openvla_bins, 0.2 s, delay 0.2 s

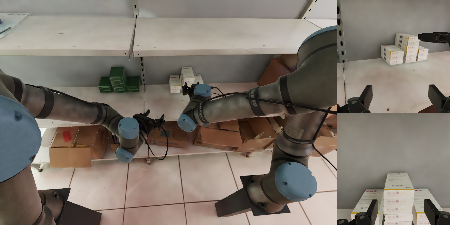R 144 -178 931, -8 -70 71, 100 -4 8, 73. L -69 3 843, 39 -58 72, 92 27 -29, 87. Camera 748, 4 -63 -77

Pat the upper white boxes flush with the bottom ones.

130 133 114 122 129 127 255 128 128 128 128 128 128 255
